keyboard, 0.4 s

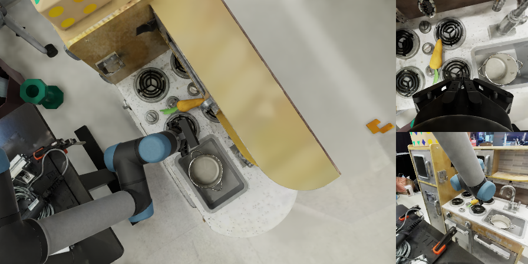R -50 1136 31, 23 96 14, 42 3 -91, 1. Camera 1289, 0 100 4, 100 0 0

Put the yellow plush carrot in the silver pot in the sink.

> a6 r5 w15 k1 e1 l2 z40
